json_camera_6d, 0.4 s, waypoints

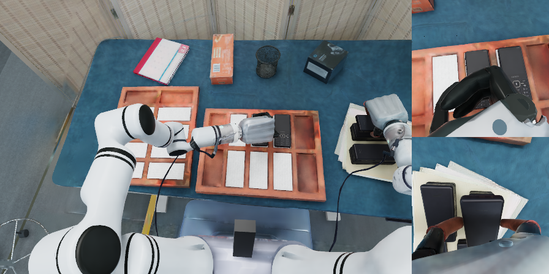R 514 -41 827, 15 32 93, -2 -94 33, 55, tips -6 86 129, -14 136 147, -18 83 83, -33 84 73, -48 86 62. L 182 -31 891, 21 -7 98, 97 15 -20, 65, tips 12 82 131, 27 137 147, 33 80 94, 46 78 77, 62 74 66. Camera 889, -12 -44 -89
{"right": {"position": [0.514, -0.041, 0.827], "rotation": [-0.989, 0.064, 0.136, -0.016, -0.944, 0.330], "gripper": 0.055, "thumb": [-0.006, 0.086, 0.129], "index": [-0.014, 0.136, 0.147], "middle": [-0.018, 0.083, 0.083], "ring": [-0.033, 0.084, 0.073], "little": [-0.048, 0.086, 0.062]}, "left": {"position": [0.182, -0.031, 0.891], "rotation": [0.133, -0.987, -0.095, 0.968, 0.149, -0.200], "gripper": 0.065, "thumb": [0.012, 0.082, 0.131], "index": [0.027, 0.137, 0.147], "middle": [0.033, 0.080, 0.094], "ring": [0.046, 0.078, 0.077], "little": [0.062, 0.074, 0.066]}}

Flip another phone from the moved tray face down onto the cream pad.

{"right": {"position": [0.534, -0.038, 0.851], "rotation": [-0.955, 0.077, 0.287, 0.044, -0.919, 0.392], "gripper": 0.033, "thumb": [-0.006, 0.086, 0.129], "index": [-0.014, 0.135, 0.147], "middle": [-0.018, 0.083, 0.083], "ring": [-0.033, 0.084, 0.073], "little": [-0.048, 0.086, 0.062]}, "left": {"position": [0.185, -0.028, 0.912], "rotation": [0.098, -0.994, 0.056, 0.981, 0.087, -0.175], "gripper": 0.072, "thumb": [0.012, 0.083, 0.131], "index": [0.027, 0.137, 0.147], "middle": [0.033, 0.080, 0.094], "ring": [0.046, 0.078, 0.077], "little": [0.062, 0.074, 0.066]}}
